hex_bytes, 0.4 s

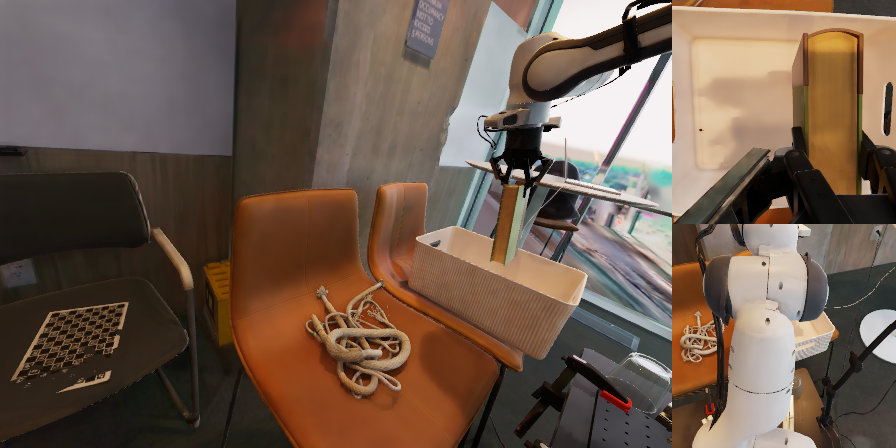R 504 117 695, 28 96 -1, 69 -21 -69, 37. Camera 410, 6 38 92, 99 -17 0

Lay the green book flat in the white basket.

7A58E2A3E6EE8097BBFEF
